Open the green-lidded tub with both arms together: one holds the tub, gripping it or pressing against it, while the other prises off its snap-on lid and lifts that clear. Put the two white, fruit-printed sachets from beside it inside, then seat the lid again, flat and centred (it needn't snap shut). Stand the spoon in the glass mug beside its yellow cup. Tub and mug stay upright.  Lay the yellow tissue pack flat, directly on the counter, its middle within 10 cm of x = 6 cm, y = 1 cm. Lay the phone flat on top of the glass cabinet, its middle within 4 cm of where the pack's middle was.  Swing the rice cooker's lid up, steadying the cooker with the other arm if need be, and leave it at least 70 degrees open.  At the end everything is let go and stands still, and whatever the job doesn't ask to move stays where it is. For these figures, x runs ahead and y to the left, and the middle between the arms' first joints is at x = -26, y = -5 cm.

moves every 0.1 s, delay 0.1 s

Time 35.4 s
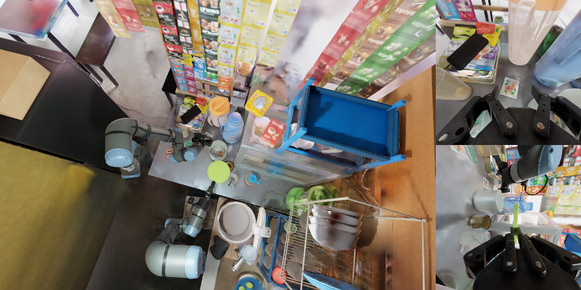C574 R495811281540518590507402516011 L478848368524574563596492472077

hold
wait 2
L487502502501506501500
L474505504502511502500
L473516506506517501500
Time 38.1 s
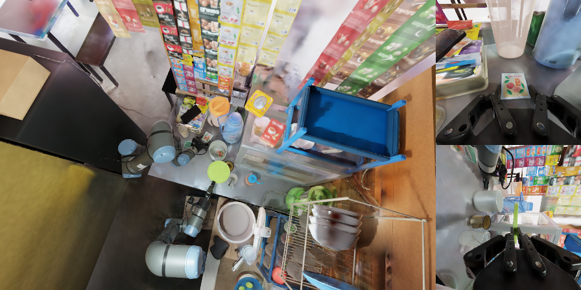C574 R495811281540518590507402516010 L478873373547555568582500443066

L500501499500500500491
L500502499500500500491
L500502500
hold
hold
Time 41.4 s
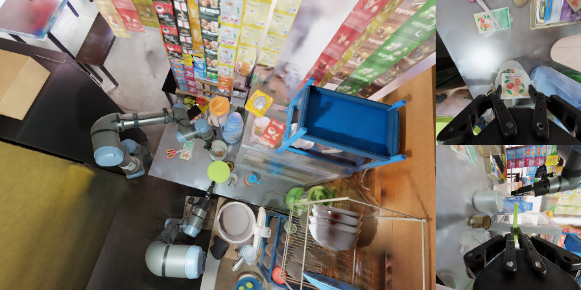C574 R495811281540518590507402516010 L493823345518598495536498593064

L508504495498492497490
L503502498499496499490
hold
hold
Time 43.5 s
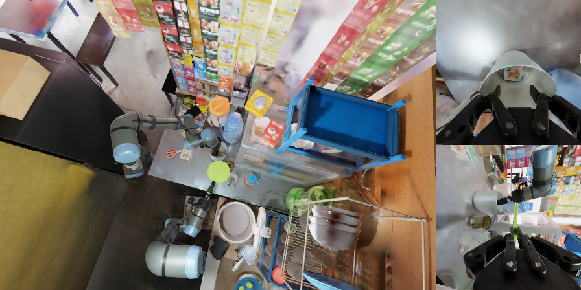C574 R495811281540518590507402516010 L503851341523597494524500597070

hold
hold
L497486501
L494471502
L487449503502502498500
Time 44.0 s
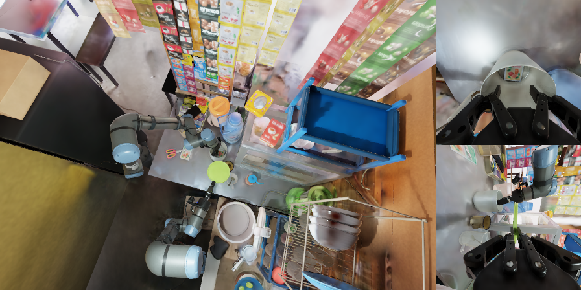C574 R495811281540518590507402516010 L502849341523597494524500597070

L483438503503503496500
L476432501507508490500
L472434499509511486500
L470434498512514483500
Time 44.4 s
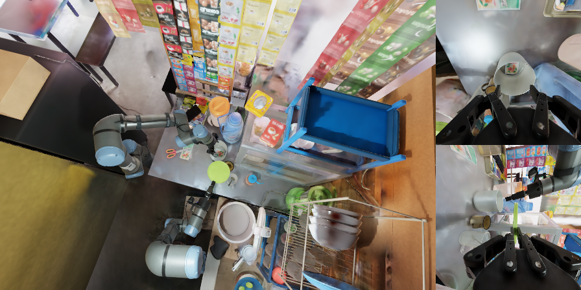C574 R495811281540518590507402516010 L496827342530595497530493595070

L472434499513513483500
L480433507515515481500
L487432515516517479500
L502435528518518477500
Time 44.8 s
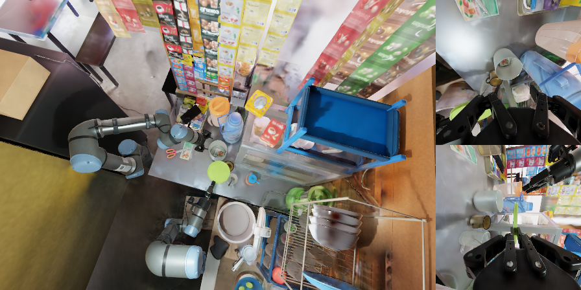C574 R495811281540518590507402516010 L487803343551586506543469585070

L512440535519518476500
L525449544519517477500
L529455547519517478500
R500504515501499499491 L533460549519516479500
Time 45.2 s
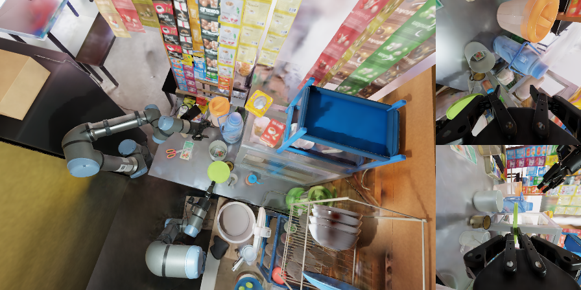C574 R495811281540518590507402516010 L493781356576564509546437563070

R500508530502498499491 L533459549519516479500
R500515553503496499491 L534459549518516479495
R500519564503495499491 L534459549518516479495
R500524571503494498491 L539460544518516478495
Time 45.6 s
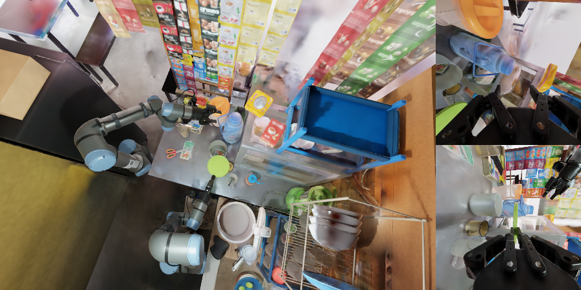C574 R495815294537515592506401514010 L505766374592540504536414537068

R500526569503494498491 L544461539519515478500
R500531558503496499491 L552465525517514478500
R500535548502498500491 L556468515516513479500
R500535533 L549477502511510484500
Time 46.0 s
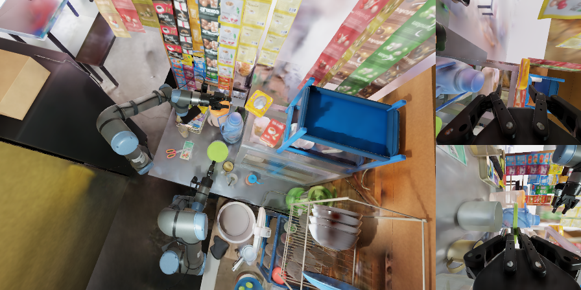C574 R495825318531510594503401510010 L522752386599513492513401510065

R500532527 L538485498508507488500
R500519513 L519494496503503494500
R500509506 L508498499502501498500
hold
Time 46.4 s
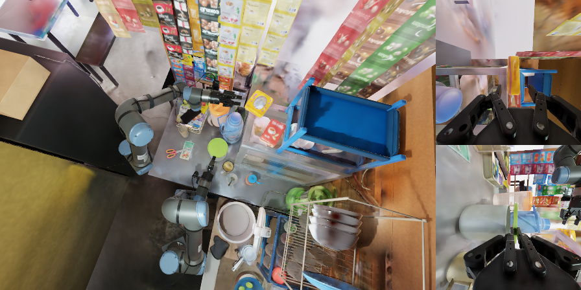C574 R495834326531510595503401510010 L535747386599500484500400500065

hold
L499498499
L499498499
hold
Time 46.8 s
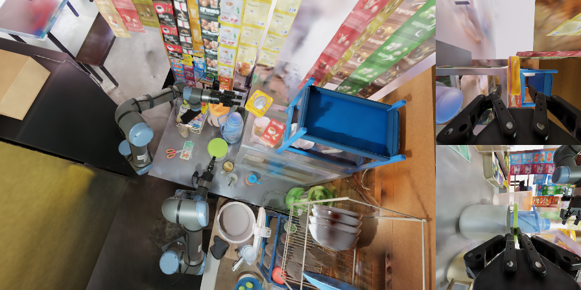C574 R495834326531510595503401510010 L535747386599501485500400500065

hold
hold
R500505500 L511500498
R500510500500500499491 L522501495500501499500
R500512500 L529501494
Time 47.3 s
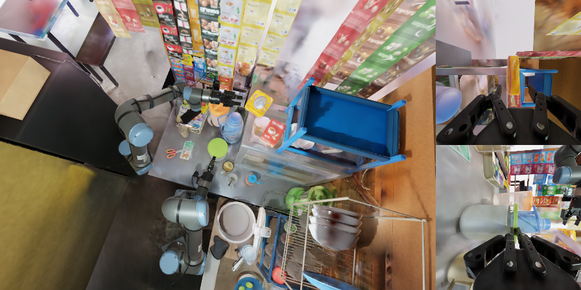C574 R495835326531510595503401510010 L536747386599500484500400500065

R500509500 L526502496
R500507500 L522501497
R500509500 L521502498
R500508500499500500521 L513502499499500500460
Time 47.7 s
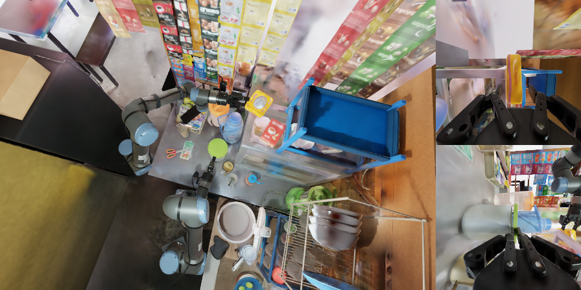C574 R495837326531508595502400508010 L545747384599500484500400500065

R500508500499500500521 L506502500499500500460
R500508500498500500521 L501501501499500500460
R500509500497500500515 L501501501500500500469
R500505500 L501501501500500500482
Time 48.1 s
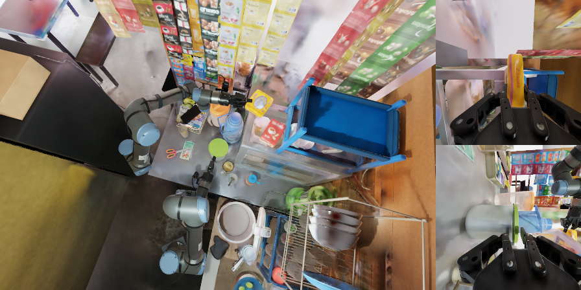C574 R495839326531509595503400509030 L548747384599499484499400501036

L500501500500500500483
L500500500500500500483
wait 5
R500490498500500502500
R499479495500501504500
R502475502499505519490
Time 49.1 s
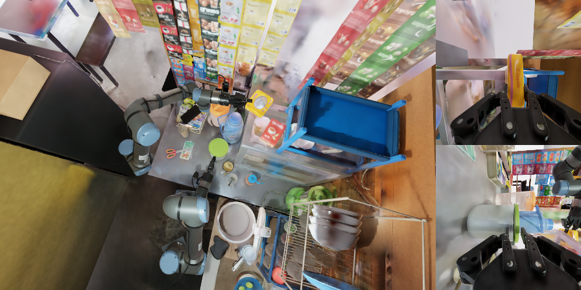C574 R495837326531510594504401510031 L548747384599499484500400501035

R505481511498509534490
R508484519497512548478
R508485522497514552487
R512489530497517554481
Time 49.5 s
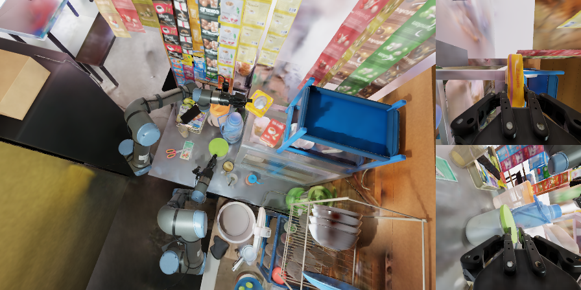C574 R496831330533528590547412510014 L548747384599499484500400501035

R514494538497520553492
R518503551497524550493
R519508559497526548500
R519513560497525541500
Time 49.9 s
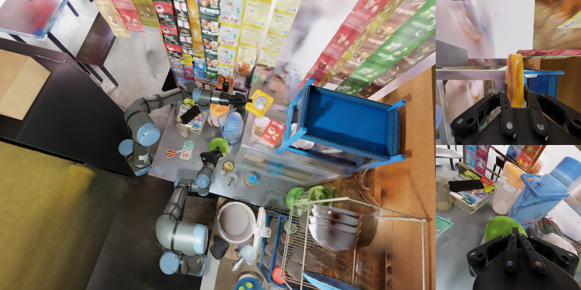C574 R502829345529553580592461493001 L548747384599499484500400501035

R518515554496523537500
R514517541497514523500
R511519531499507512500
R505514515
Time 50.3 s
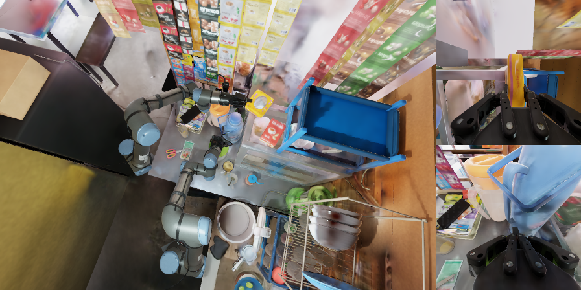C574 R508834363523566571595499470001 L548747384599499484500400501035

R502507506
hold
hold
hold
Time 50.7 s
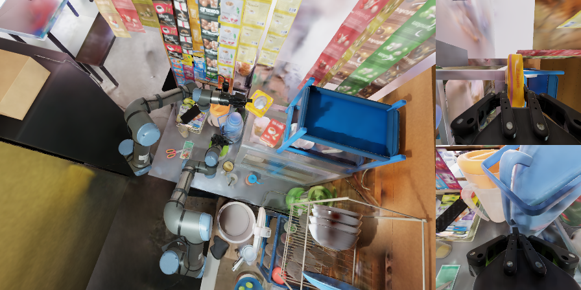C574 R509836366523567571595500469001 L548747384599499484500400501035

hold
R501505500
R501510500
R500510500
R500506500
R499502497
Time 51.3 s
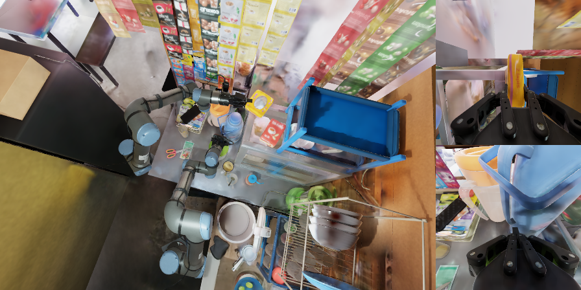C574 R509838366523567571595500469001 L548747384599499484500400501035

R498502494
R497501491
R496499491
R497500494
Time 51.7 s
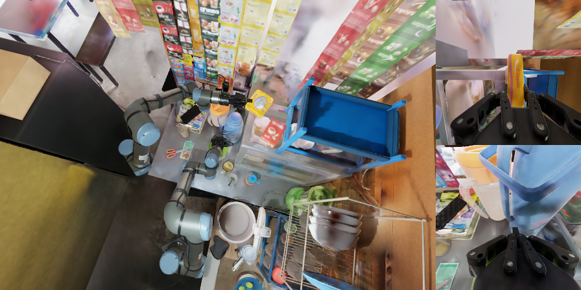C574 R508839364523567571595500469001 L548747384599499484500400501035

R498500498
R498489498499498498500
R498479495498496496500
R493477479493484483500
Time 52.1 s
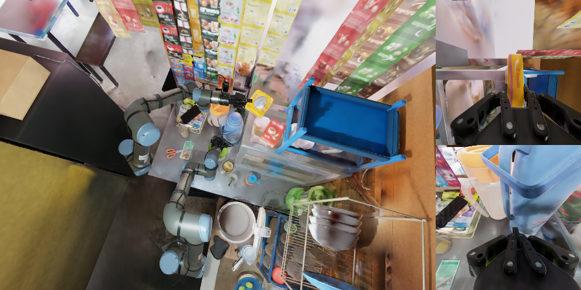C574 R508837362523567571595499470001 L548747384599499484500400501035

R488485466489474472500
R486492459486463463500
R487495463486461462500
R488498466485458461500
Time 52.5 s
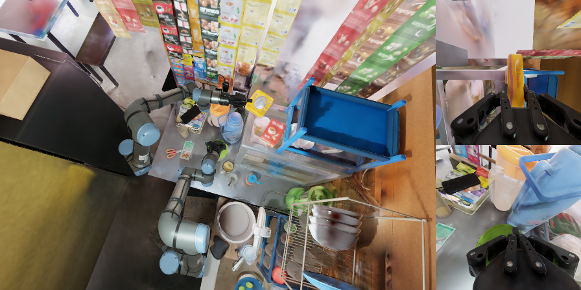C574 R504832351523569569593463506001 L548747384599499484500400501035

R489499468485459461500
R490499471486461464500
R490500473487465467500
R493500480490474475500
